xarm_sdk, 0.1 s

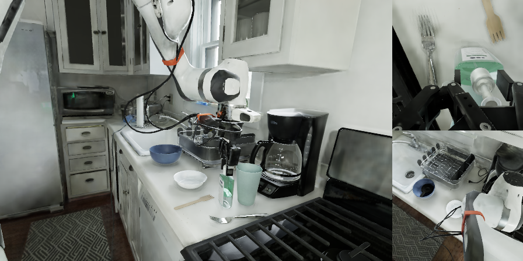R 571 -225 130, -1 1 -100, 76 65 -1, 50. Camera -69 -463 408, 85 48 -22, 50 -87 4
arm.set_servo_cartesian([571.1, -224.6, 129.6, -179.6, -0.7, 130.5])
arm.set_gripper_position(483)

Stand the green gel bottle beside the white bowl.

arm.set_servo_cartesian([575.1, -224.6, 124.2, -179.9, -0.4, 129.4])
arm.set_gripper_position(488)
